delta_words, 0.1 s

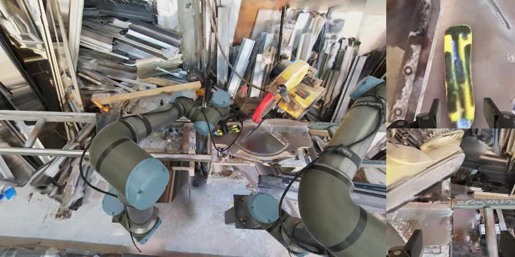R 688 615 448, 2 88 47, 100 0 -4, 88. L 165 895 504, 19 98 8, 22 4 -98, 53. Camera 1034, 0 87 49, 100 0 0

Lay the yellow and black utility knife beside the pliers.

L right 2 down 5 tipaway 0 open 1
